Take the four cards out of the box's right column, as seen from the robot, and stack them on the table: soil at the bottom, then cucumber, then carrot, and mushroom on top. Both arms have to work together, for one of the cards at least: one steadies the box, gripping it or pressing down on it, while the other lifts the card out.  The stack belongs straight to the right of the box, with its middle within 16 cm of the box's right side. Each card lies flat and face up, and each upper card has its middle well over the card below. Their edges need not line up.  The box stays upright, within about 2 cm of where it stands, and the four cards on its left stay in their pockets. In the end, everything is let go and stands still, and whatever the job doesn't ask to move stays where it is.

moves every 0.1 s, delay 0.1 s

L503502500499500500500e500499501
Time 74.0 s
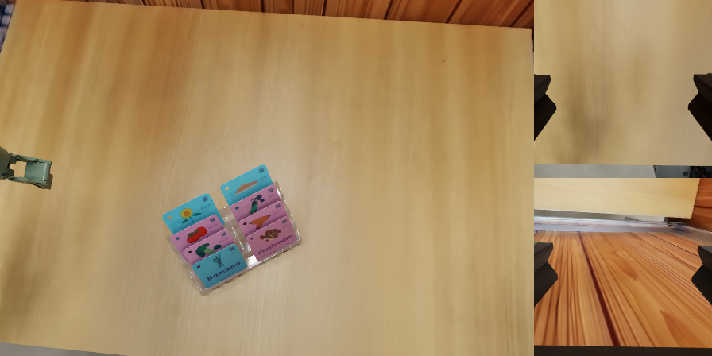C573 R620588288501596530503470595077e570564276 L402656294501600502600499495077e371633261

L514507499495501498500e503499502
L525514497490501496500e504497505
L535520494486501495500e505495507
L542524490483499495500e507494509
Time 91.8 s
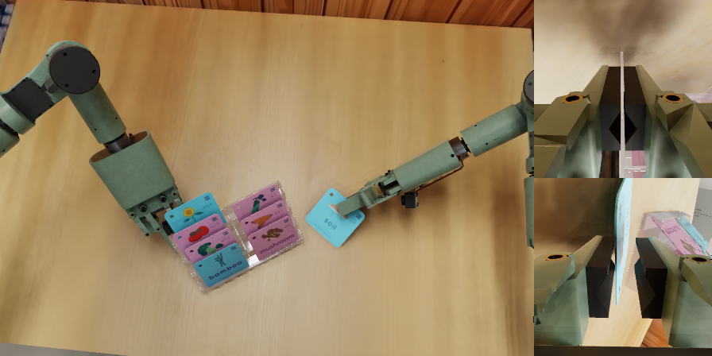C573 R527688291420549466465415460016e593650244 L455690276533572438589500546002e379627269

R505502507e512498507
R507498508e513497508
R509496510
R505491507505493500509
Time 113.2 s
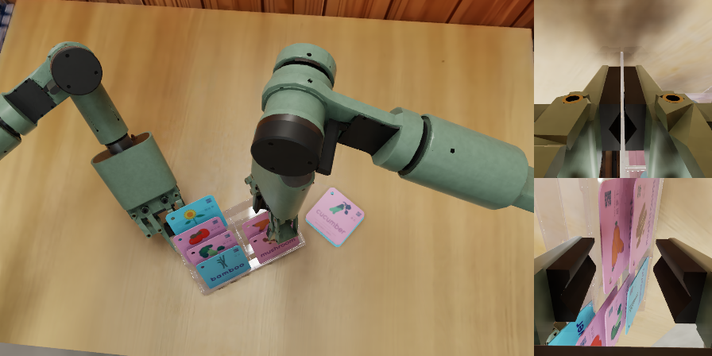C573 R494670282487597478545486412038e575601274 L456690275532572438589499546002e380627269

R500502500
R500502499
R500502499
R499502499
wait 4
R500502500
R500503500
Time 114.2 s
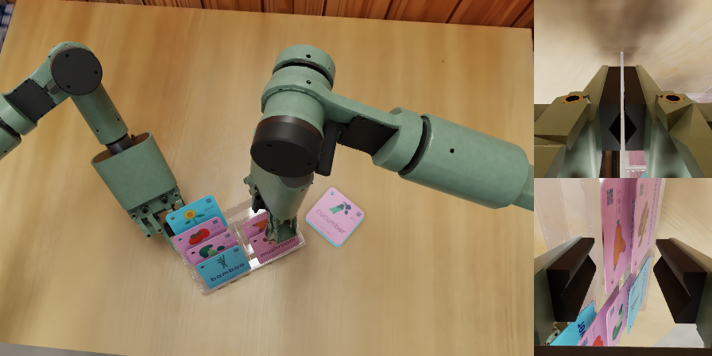C573 R494671282487597478545486412038e576600274 L456690275532572438589499546002e380627269

R502502498500501500490
R503500497500501500490
R503500497499500500483
R502500497498500499492
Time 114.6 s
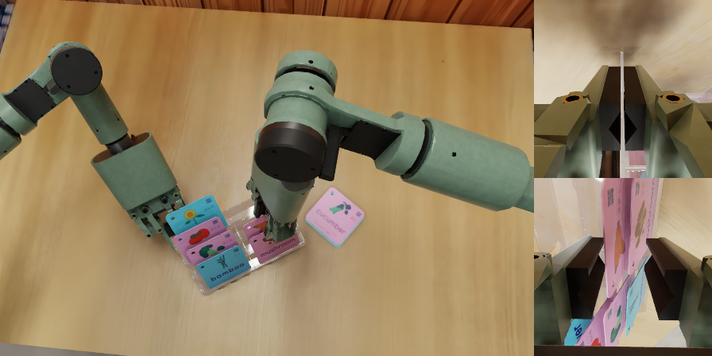C573 R494672281487597478544486411025e576601274 L456690275532572438589499546002e380627269

R501501499495500497486
R500501502493500496492e481484496
R498499500496500498488e488488498
R499499500499500500495
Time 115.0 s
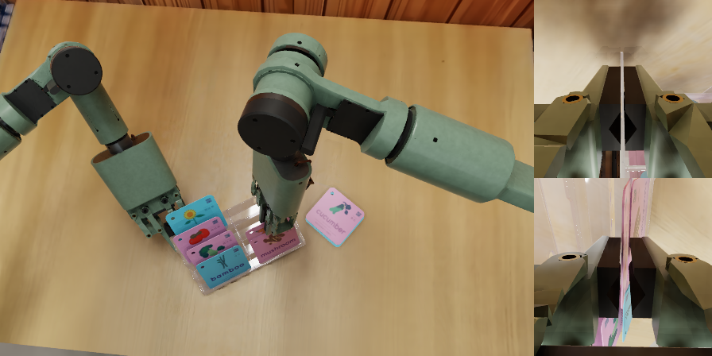C573 R495672281490595471543478412004e573598273 L456690275532572438589499546002e380627269

hold
hold
hold
R499494501
R498488503
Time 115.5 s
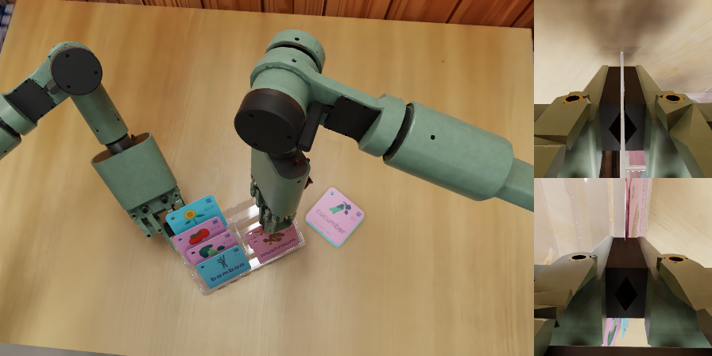C573 R494672281490595471543478413000e572597273 L456690275532572438589499546002e380627269

R498487503
R499487503
R499487504
R498486504
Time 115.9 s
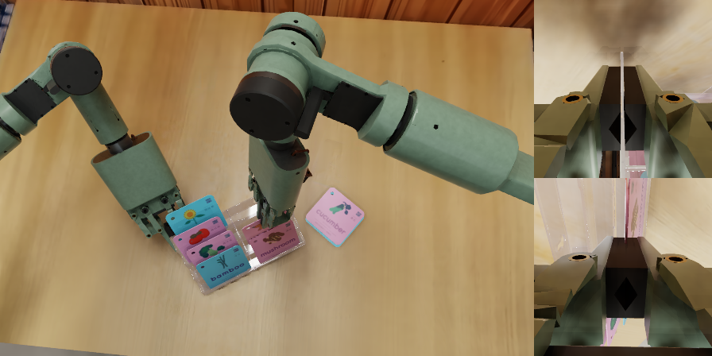C573 R494667282490595471543478413000e571594274 L456690275532572438589499546002e380627269

R498486503
R498487503
R498487503e497485502
R498486503e497484502
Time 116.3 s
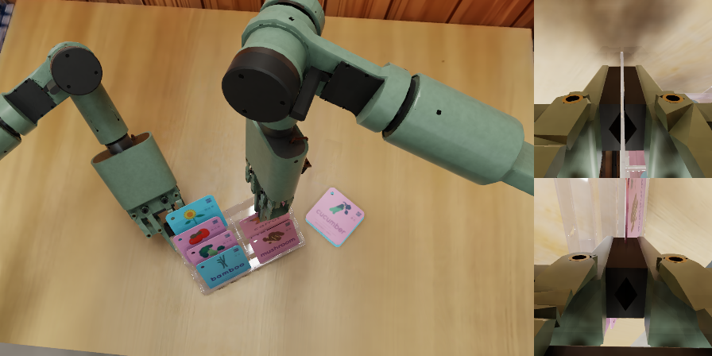C573 R493661283490595471543478413000e569590274 L456690275532572438589499546002e380627269

R499486504
R499492502
hold
hold
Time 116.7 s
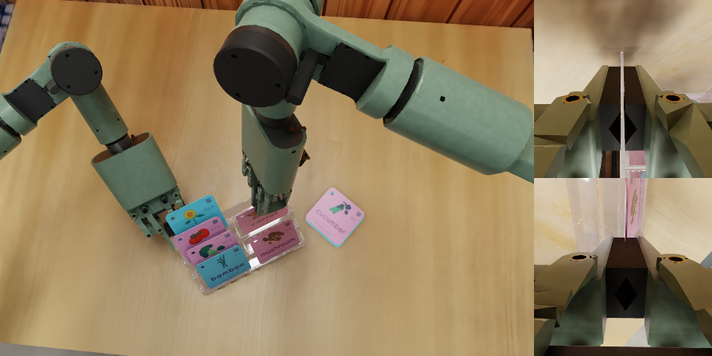C573 R492657285490595471543478413000e568585274 L456690275532572438589499546002e380627269

hold
R501500499e500502499
R501501497498501500500e501509499
R502503495495503502500e503518498
R505504495493505503500e507527498
